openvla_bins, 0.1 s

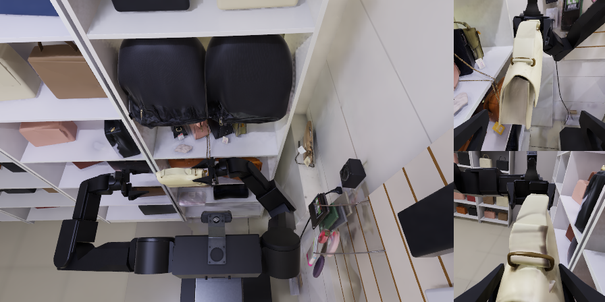R -133 97 1082, -98 18 7, -14 -90 41, 52. L -335 127 1079, 98 -6 18, 13 90 -43, 87. Camera 1446, -2 -51 -86

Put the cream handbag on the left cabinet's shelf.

128 128 128 128 128 128 31 128 128 128 128 128 128 221
